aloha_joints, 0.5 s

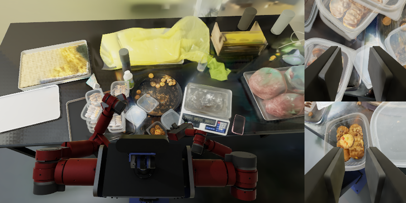R joints 119 -73 26 116 26 -74 -138, 312 -149 129, 33 53 -78, 57 -77 -29, 22. L joints -112 -118 127 -98 21 114 -56, 472 205 197, 35 -4 -94, 38 -91 18, 28. Camera -106 -25 1313, 47 0 -88, 1 -100 0
[-1.951, -2.066, 2.223, -1.706, 0.373, 1.987, -0.985, 0.35, 2.074, -1.274, 0.462, 2.033, 0.451, -1.285, -2.406, 0.28]

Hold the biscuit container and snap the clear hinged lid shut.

[-1.751, -2.064, 2.516, -1.719, 0.231, 1.881, -1.438, 0.33, 2.074, -1.274, 0.462, 2.033, 0.451, -1.285, -2.406, 0.26]
